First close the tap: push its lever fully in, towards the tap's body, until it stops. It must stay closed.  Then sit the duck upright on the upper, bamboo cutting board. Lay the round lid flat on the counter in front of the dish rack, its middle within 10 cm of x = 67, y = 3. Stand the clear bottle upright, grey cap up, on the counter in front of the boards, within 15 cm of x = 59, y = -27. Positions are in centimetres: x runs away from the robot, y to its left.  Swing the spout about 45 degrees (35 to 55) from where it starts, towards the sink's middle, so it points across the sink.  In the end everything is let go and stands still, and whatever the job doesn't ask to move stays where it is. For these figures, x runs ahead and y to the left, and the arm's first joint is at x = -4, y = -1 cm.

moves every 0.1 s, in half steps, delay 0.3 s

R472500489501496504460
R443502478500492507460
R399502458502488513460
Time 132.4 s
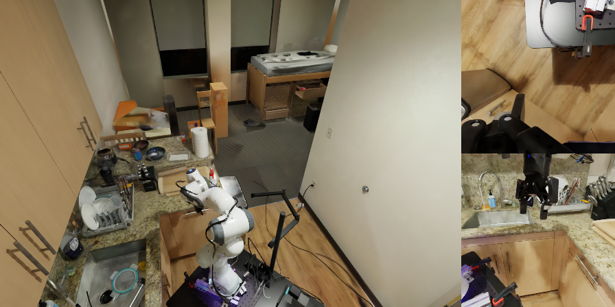C536 R461807494523597491435508424089e504713399

R365502446504484519471
R345502436505482524481
R338502431506482525491
R337500430506482525500
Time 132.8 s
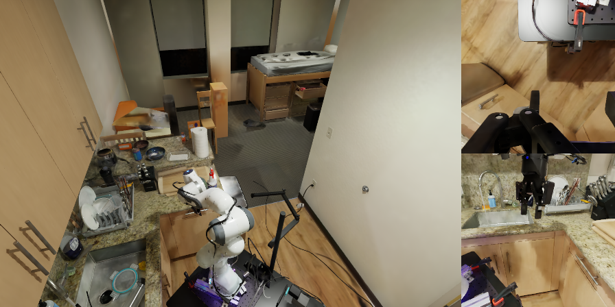C536 R453808491520598492439506421059e504713400

R337500430506482525500
R337500430504482525500
R337502432504482525500
R335504434502482523500
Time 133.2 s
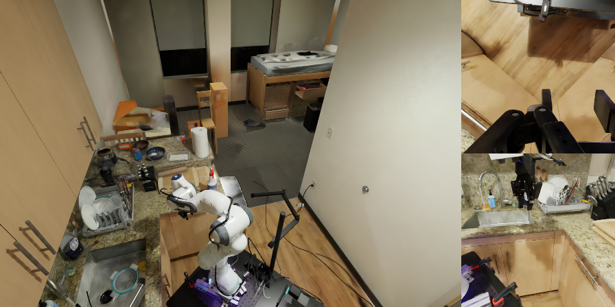C536 R429808482510599496447502415045e504713402

R332504436502482523500
R329502438502484523500
R324500439501484522500
R324500439501482522500
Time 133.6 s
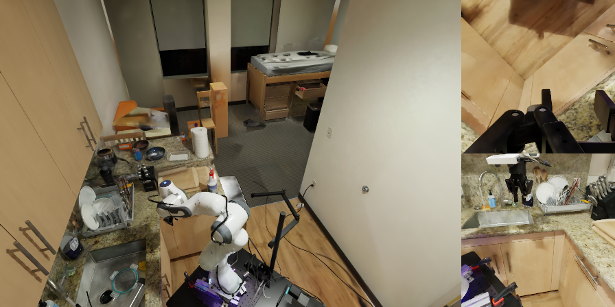C536 R405809471498600499457498410045e502712405

R322500439501482522500
R320502440501482522500
R319502438501482522500
R319502438501482522500
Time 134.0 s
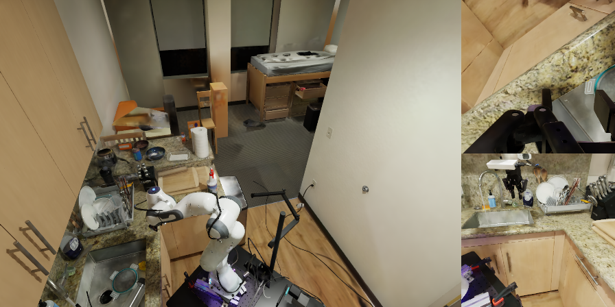C536 R381809461486599501468496405045e494710410

R318502437500482523500
R316502438500480523500
R315502436500480523500
R313502438500478523500
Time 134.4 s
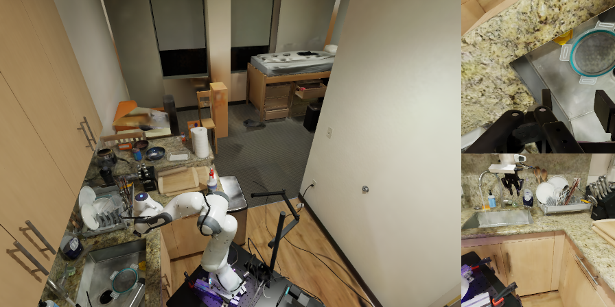C536 R357809451475597501478495402045e481709415

R313502438501478522500
R312502436501476522500
R310500437502476523500
R309500438502476523500
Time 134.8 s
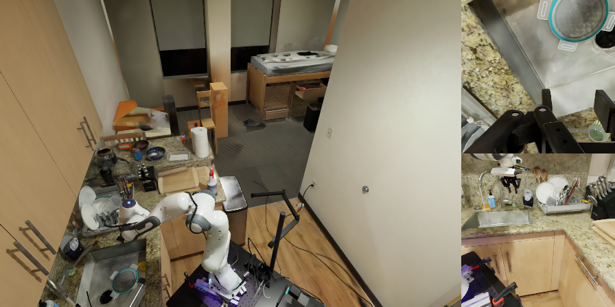C536 R333810441464593499488495401045e465711419

R310502440504476525500
R308502441505476524500
R307502440506476525500
R315500444505478524500
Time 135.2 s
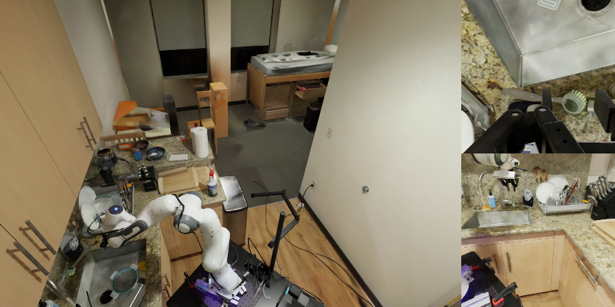C536 R308810430454589495500494400045e449716421

R322500446505478524500
R351498462504482519500
R377496472505486516500
R415494486504490512500
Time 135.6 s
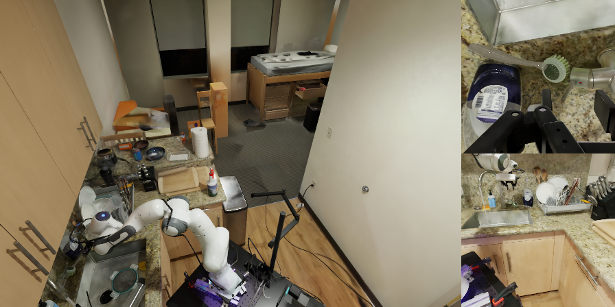C536 R285811420446583491511496401045e433726423

R445492494504494509500
R466490498505496506500
R477488500504496505500
R483486500504496505500
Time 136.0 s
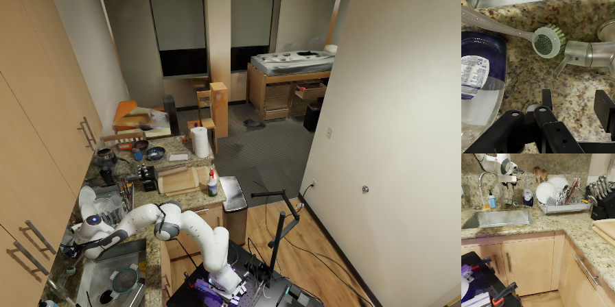C536 R270812416441580488517498401045e423735423

R486488501505496504500
R488492501
R492498499
R497502500
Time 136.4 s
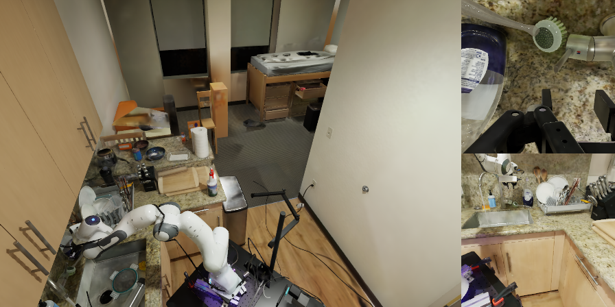C536 R268811416440579488517498402045e421737423

hold
hold
hold
hold
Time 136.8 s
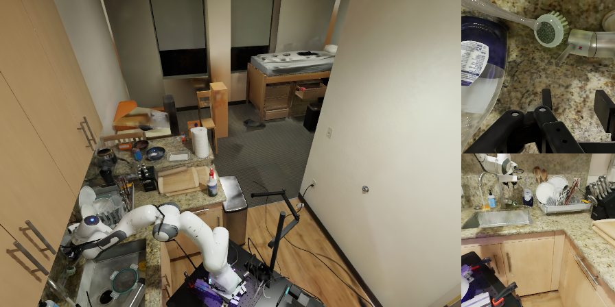C536 R267811416439579489519500402045e420738423

hold
R487520500
R473540498
R455566494
R438586491
R428594491
R424594492498500501500
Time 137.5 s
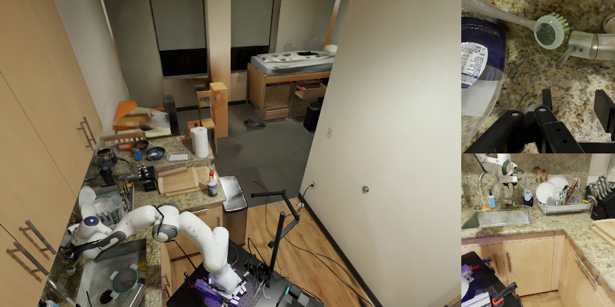C536 R266813415440579489519500402045e419740423

R430576493
R436560495
R448544497
R456534498
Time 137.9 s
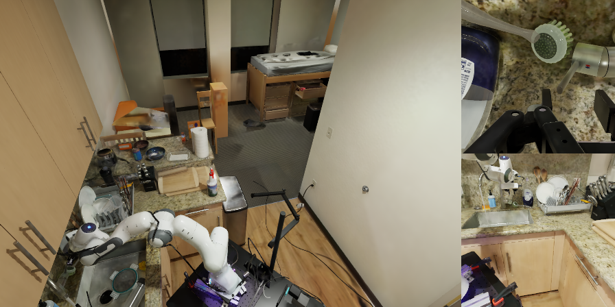C536 R258827414441580488520500402045e411752423

R472518486
R485508476
R499494468
R509486466
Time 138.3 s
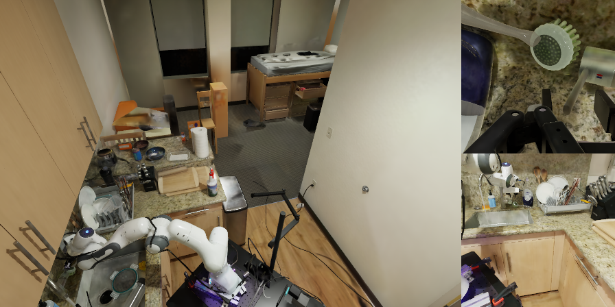C536 R252835413440579488520500402045e406763422

R516480468
R524478465
R529476456
R534478452498504497500
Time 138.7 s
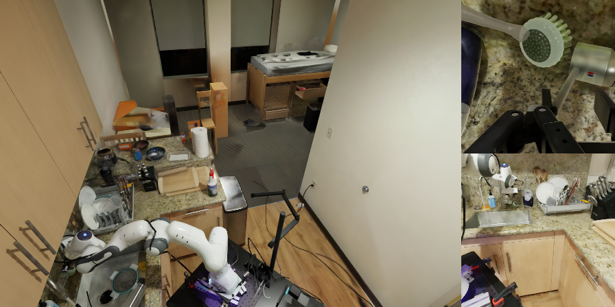C536 R250835409439578488521501402045e405765420

R536484451498504497500
R535492454498504497500
R532498466498504497500
R529502478496504495500
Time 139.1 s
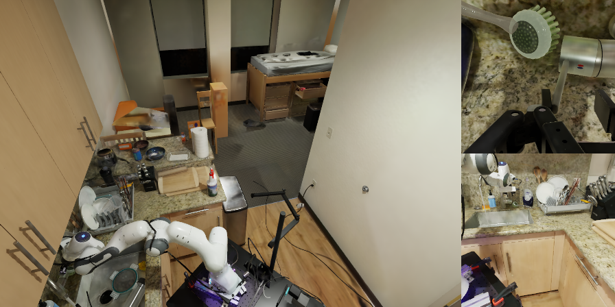C536 R251832405439578488521501402045e406763418

R524504489496506495500
R523504490496506495500
R523504490496504495500
R523504490498504497500
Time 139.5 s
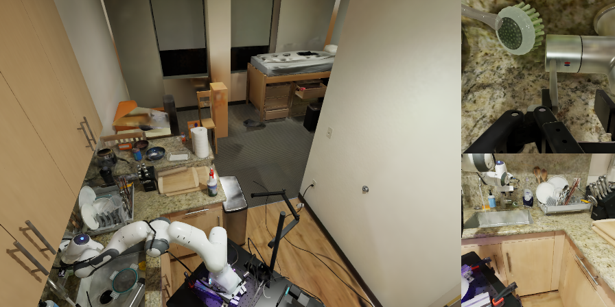C536 R252831401439578488522502402045e407761416

R523504490
R520504490
R517504490
R513502488
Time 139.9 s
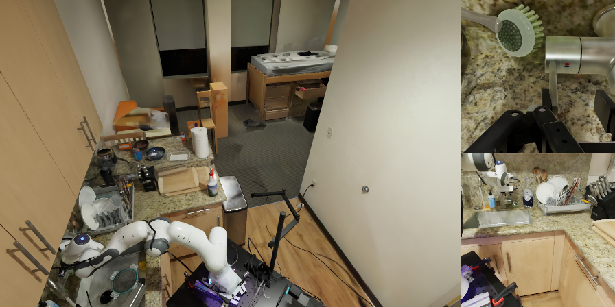C536 R253831401439578488520501402045e407760416

R510502487
R508500487
R505500486
R505500486
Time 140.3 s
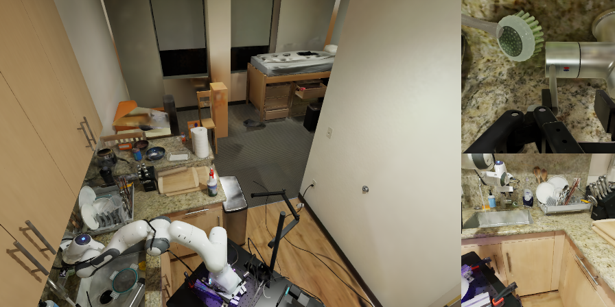C536 R254831401439578489519500402045e408758416

R505500486
R523480498498502497519
R543460510496506495519
R572456529492530489516
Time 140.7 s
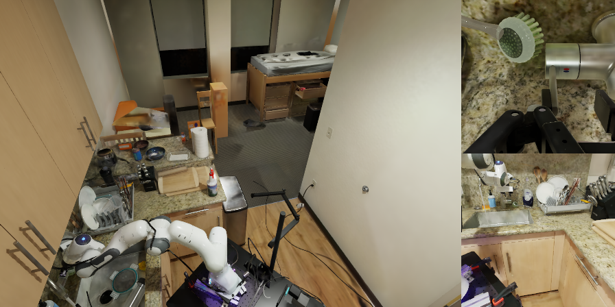C536 R255831401439579489519501402045e408757416

R597464550488552481506
R608492561485572474500
R612516556484580469500
R610532550483582468500
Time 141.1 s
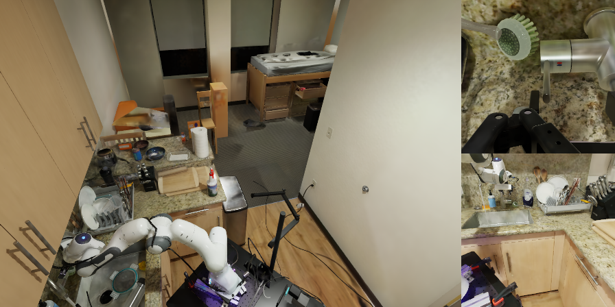C536 R259826401440579491512497401065e411751415

R604540545483584468500
R598542544483584468500
R592540543484584469500
R588540541487584470500
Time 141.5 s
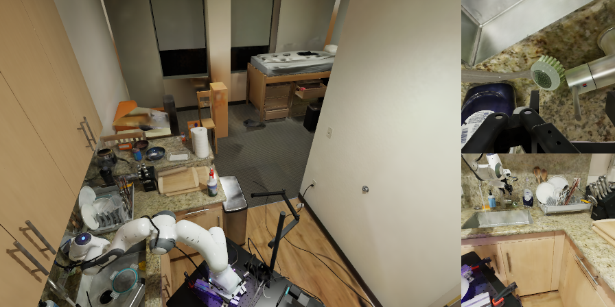C536 R273826408450586505471489405065e419740409

R587540540488584471500
R583542538491584474500
R581544534492586476500
R578548531493586478500
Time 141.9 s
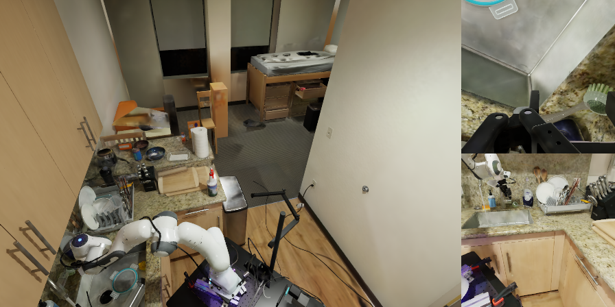C536 R287831415468594515431489428065e422737405

R576550528494586479500
R572556526498586481500
R568562524500588483500
R564568525504588482500
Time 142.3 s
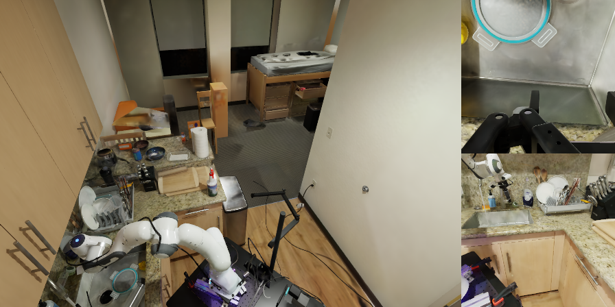C536 R301835421488597522406496466065e423736403

R561572524508586484500
R556574525511586484500
R552576523514586485500
R550576523516584485500
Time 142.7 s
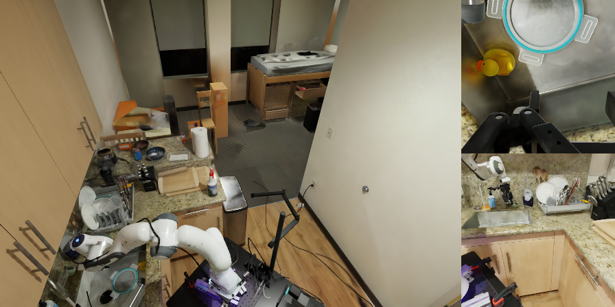C536 R313842427506597524401503513065e422738401

R547574522519584486500
R544574522519584486500
R543576520519584486500
R537572520518580487500
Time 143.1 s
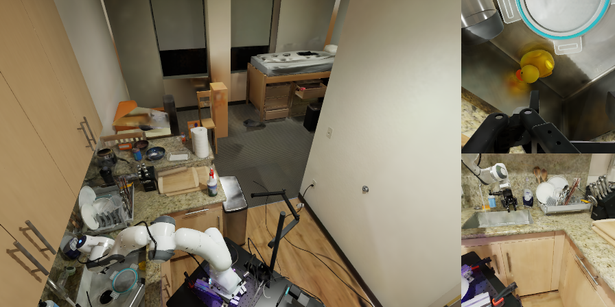C536 R325851433524594525417507556065e419742400

R534570519515574486500
R522560513512558489500
R510550507506546491500
R496536498501526494500
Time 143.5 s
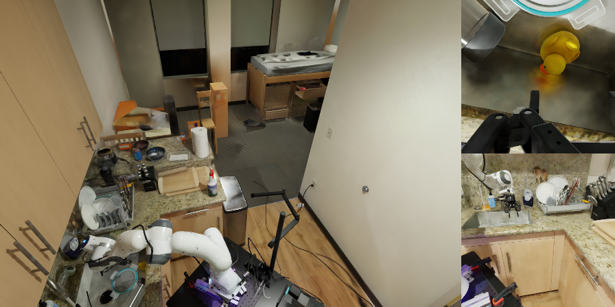C536 R335859438540589521450502586065e415748400

R487526490496514495500
R482520486495504496500
R481518484495502496500
R481518484493500498500
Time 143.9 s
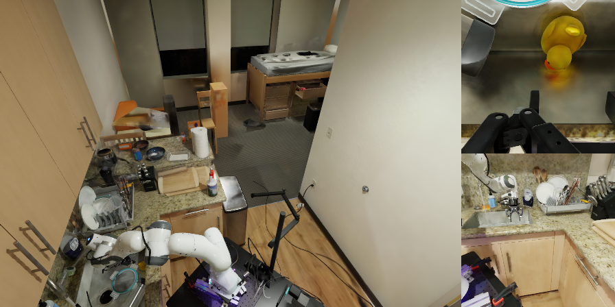C536 R340864442547587516471497596065e412752401

R482520486493498498500
R480518490494498499500
R478512494
R478502494496494501500
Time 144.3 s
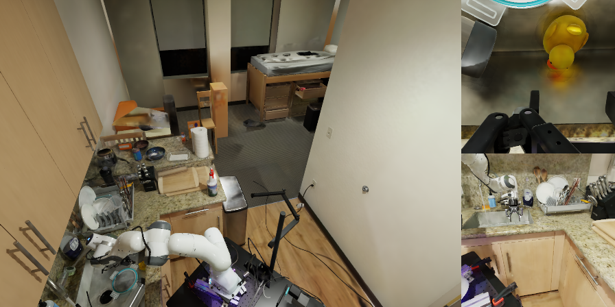C536 R341865441548586515474498597065e412753401

R481494494497496502500
R488490494
R495492496
R500494497
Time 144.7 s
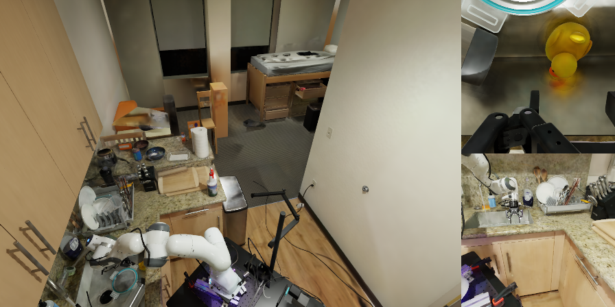C536 R339868440549586514474499596065e410757401

R506498498
R506498498
R506498498
R506498498
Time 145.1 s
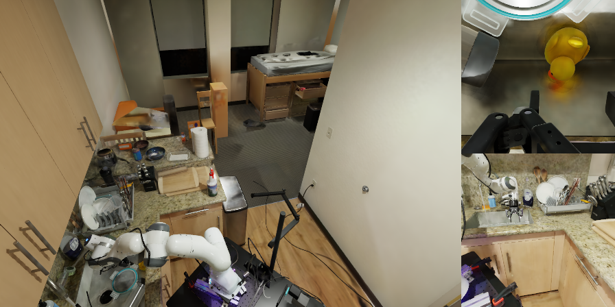C536 R337867440548587514473500596065e409757402

R506498498
R506498498
R506498498
R506496498
R504498499
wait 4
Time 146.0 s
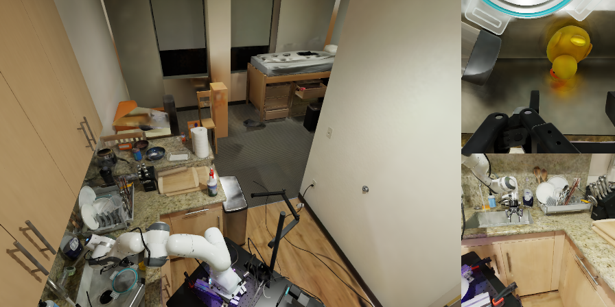C536 R338867440548587513473500596065e410756402

R497502502
R497502502
R508524507
R518548511
R534574515
R542590519
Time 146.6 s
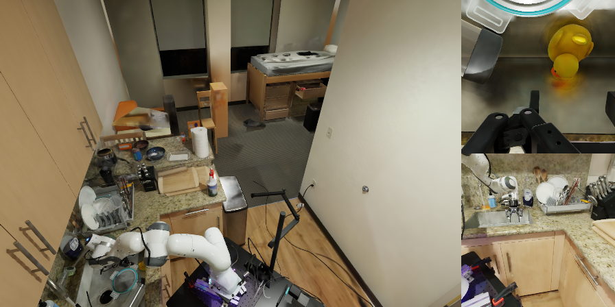C536 R338867439548587513473501596065e410756402

R543592520
R540590520
R533576518e490532483
R524564515e490532483
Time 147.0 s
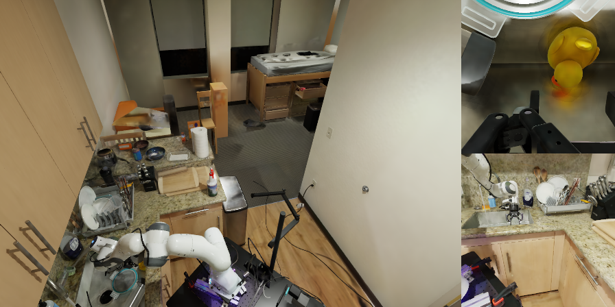C536 R343876441548587513474500596065e410757401

R518554514
R515546516
R506532515
R501520514
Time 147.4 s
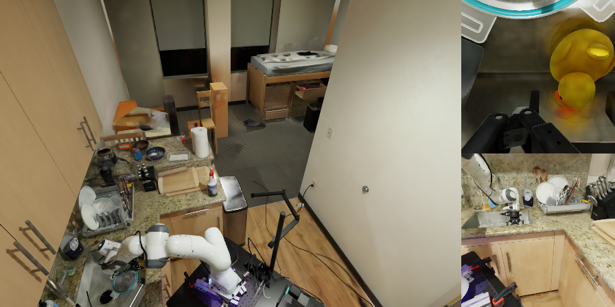C536 R349887442549587512474501597065e409759400

R494512512
R493508510
R493508510
R493508510
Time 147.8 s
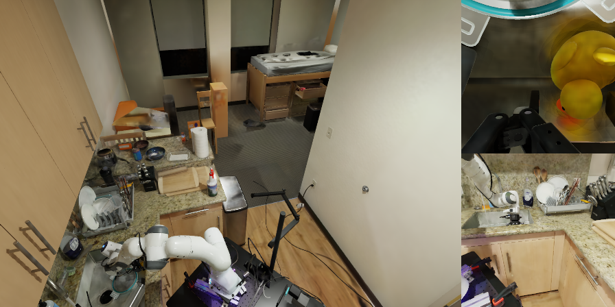C536 R351891443549587512474501597065e409760400

R494508509
R495508506
R495506504
R494502502
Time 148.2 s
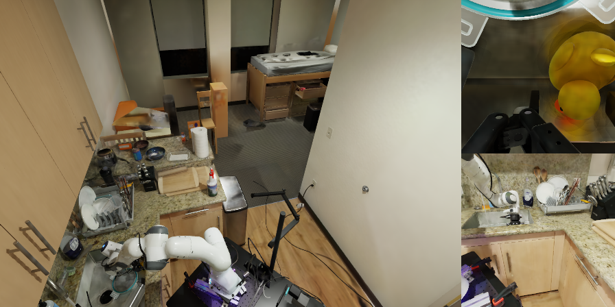C536 R351891444548587513474501596065e409760399

R494500502
R494498502
hold
hold
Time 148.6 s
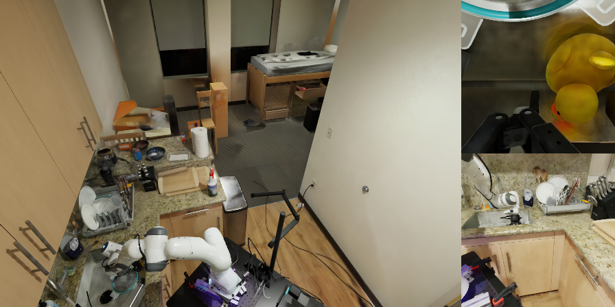C536 R351892444548587514473500596065e408762398

hold
hold
hold
R503500498499500498460
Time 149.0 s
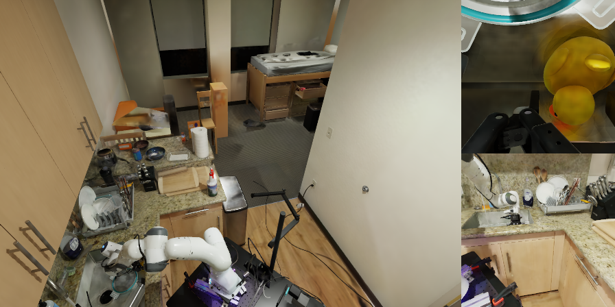C536 R350892444547587514473499596065e408762398

R502500499499500498460
R502500499499500498460
R502498499499500498460
R502498499499500498461
R502500496499500498471
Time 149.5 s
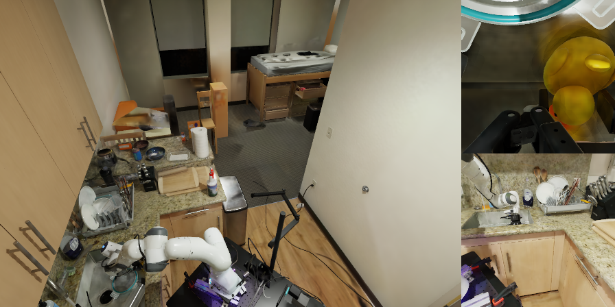C536 R350892445548587514473499596045e408762398

R502502496500500500474
R500502497500500500474
R500500497500500500474
hold
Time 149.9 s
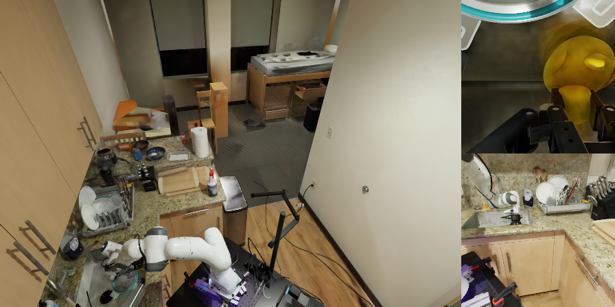C536 R350891444548587514473500596027e408762399

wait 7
R498470497
R495438496
R489386496
R487340500
R487306502
R491294502
R496294505
R500300510503498500490
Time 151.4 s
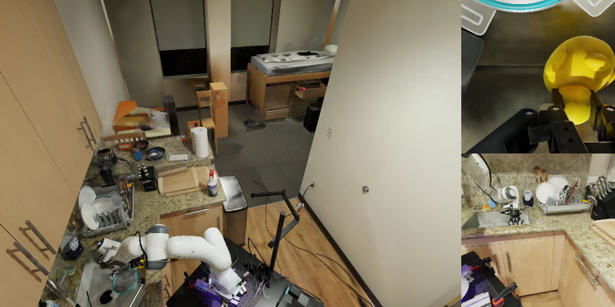C536 R348879443548587513472501596027e410756399

R514318542504488499490
R524334572504480499490
R545376614504466499490
R561412642502458499490
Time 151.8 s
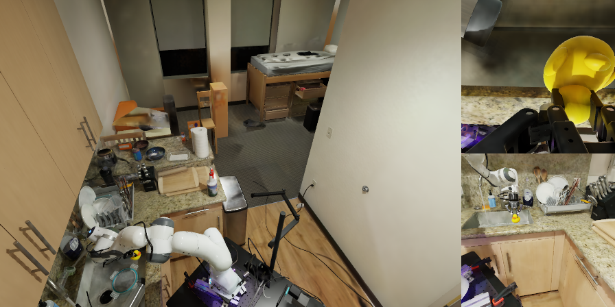C536 R345850443548587513471501596027e417744401

R576448658500452497490
R581472664498448501490
R579484666498446501490
R576486665497444502490
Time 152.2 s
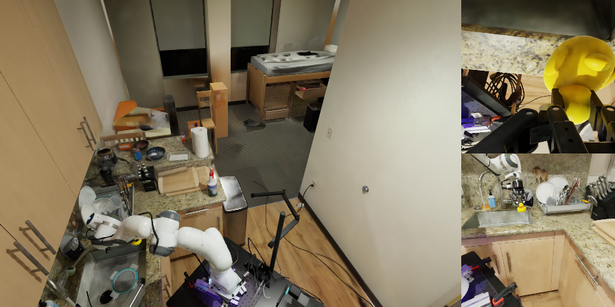C536 R348830460546586522457499590027e424735405

R572488663494444502490
R566488661494444502490
R560490663494444502490
R552492663495442504490
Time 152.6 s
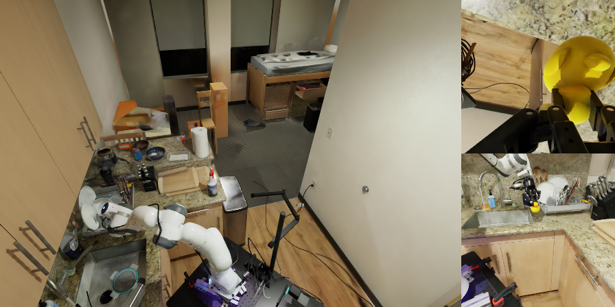C536 R357826487540585535435499576026e430728410

R546496665497442502490e538476564
R544496665497442502490
R536498665497442502490
R528500664498442501490
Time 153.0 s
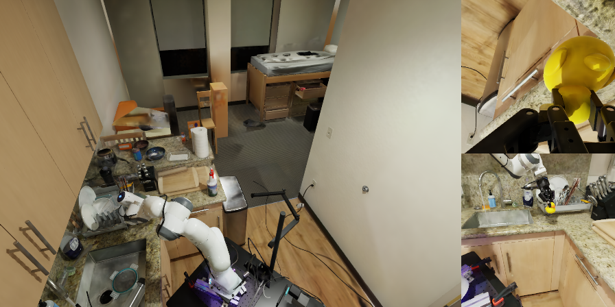C536 R364825514529586542418500557026e434725419

R524500665498442501490
R518504667500442500490
R512504673500444500490
R508506681502444499490
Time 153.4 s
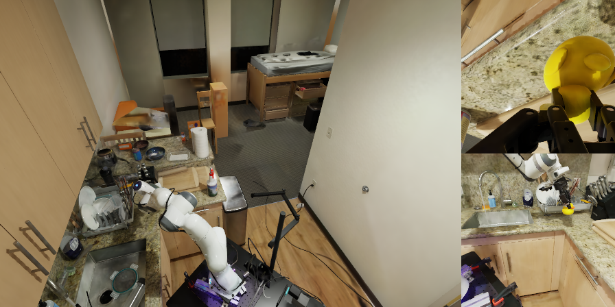C536 R370824541516586548405500532026e436725430

R505508686502444499490
R503508690504444499490
R501508692504446499490
R500510693504446499490
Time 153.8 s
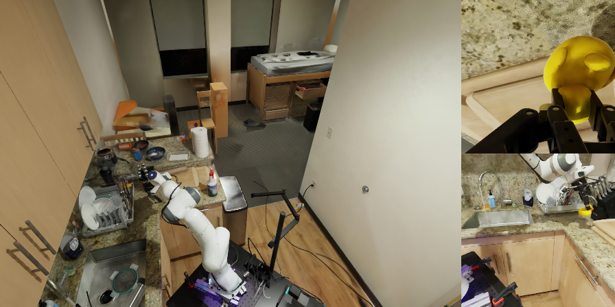C536 R375823566502587549400500505026e437728443

R495524674504452499490
R494540652504458499490
R487568602502470499490
R480586563502480499490
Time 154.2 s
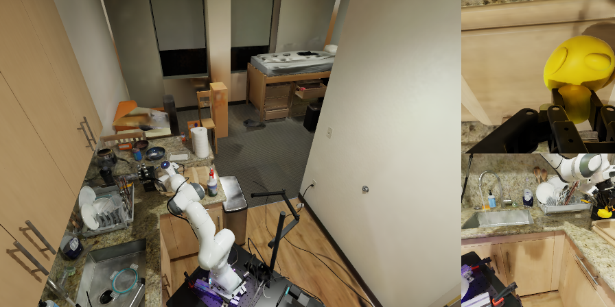C536 R378823592489587547402499478026e440737461

R474586532502488499490
R475578516502492499490
R478560511504494499490
R487546512506496501490
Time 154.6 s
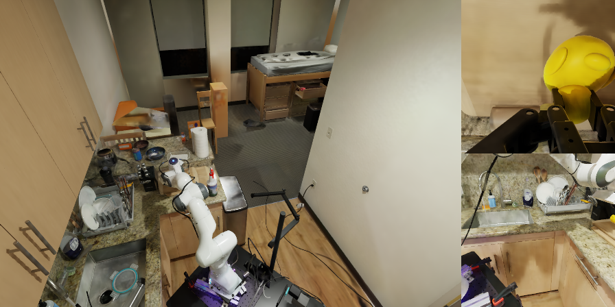C536 R380832607483587545406499466026e442749474

R491530512506496501490
R493516510506496501490
R493508510506496501490
R493504510506496501490
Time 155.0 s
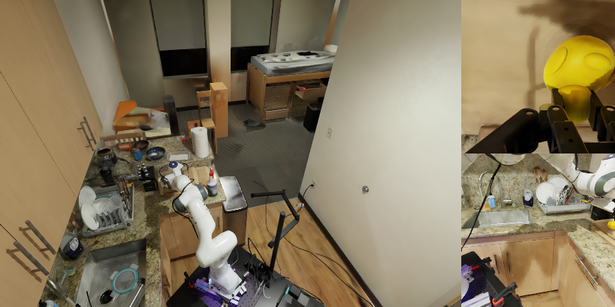C536 R378841607482588544407499464026e441755477

R494504509506496501490
R494506509506496501490
R496508508
R498508504
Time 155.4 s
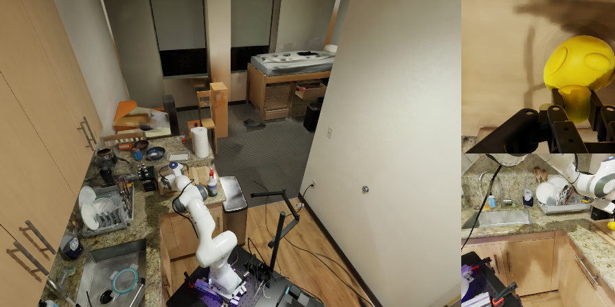C536 R377841608482588545407499464026e440756477

R500504503
hold
hold
R500496500
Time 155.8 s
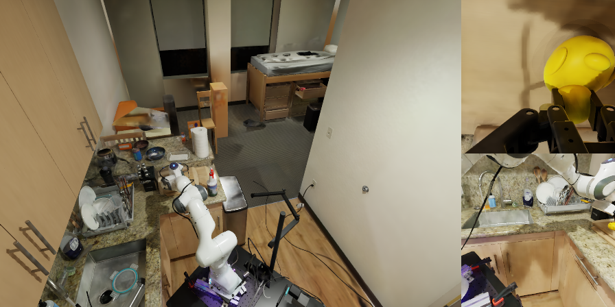C536 R377843608481587546407499463026e440757477

hold
hold
hold
hold
